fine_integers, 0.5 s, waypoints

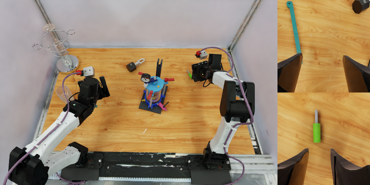R 480 -304 55, 68 23 -70, 34 -94 1, 39. L 313 228 180, 88 5 -48, 14 -98 16, 69. Camera -163 7 962, 50 3 -86, 2 -100 -2
47951,-30442,5489,-27462,-4808,-11574,3851,31263,22792,17962,26302,3093,15675,6862

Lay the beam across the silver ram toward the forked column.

47956,-29731,5235,-27359,-4962,-11311,3904,34606,28391,12082,29017,4898,8688,6916
